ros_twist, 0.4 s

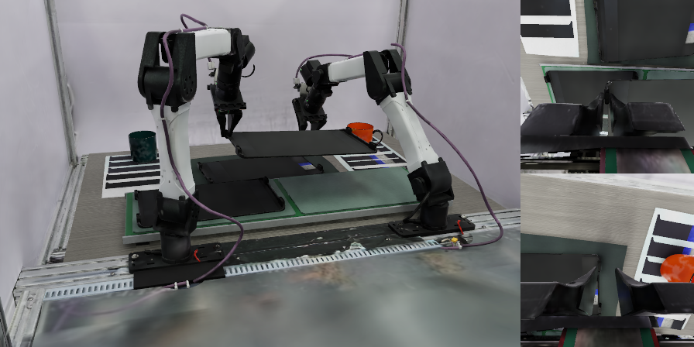R 559 -174 85, 62 8 -78, 12 -99 -1, 38. L 287 144 197, 48 4 -87, 3 -100 -2, 10. Camera -914 343 565, 90 -22 -38, -24 -97 0

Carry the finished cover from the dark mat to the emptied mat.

right_twist: {linear: {x: -0.005, y: 0.035, z: -0.048}, angular: {x: -0.02, y: 0.11, z: 0.01}}
right_gripper: {position: 0.038}
left_twist: {linear: {x: 0.003, y: 0.070, z: 0.010}, angular: {x: 0.00, y: 0.00, z: 0.01}}
left_gripper: {position: 0.000}
